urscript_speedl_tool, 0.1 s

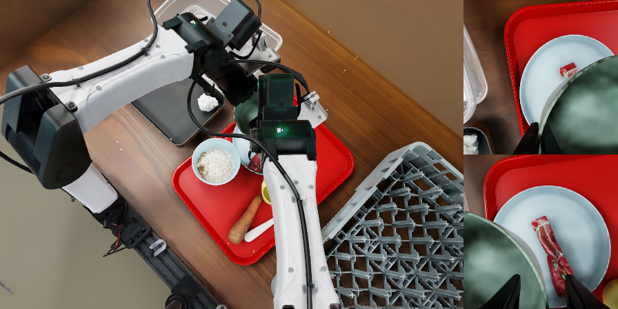R 109 621 225, 19 91 38, 58 21 -79, 33. L 46 615 315, 45 89 5, 49 -20 -85, 5. Camera 772, 1 96 27, 100 -1 0

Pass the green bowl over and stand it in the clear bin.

speedl(in_tool([0.003, -0.004, -0.010, 0.00, 0.00, 0.00]), a=5) # right
rq_move(166) # right
speedl(in_tool([0.000, 0.000, 0.000, 0.00, 0.00, 0.00]), a=5) # left
rq_move(255) # left
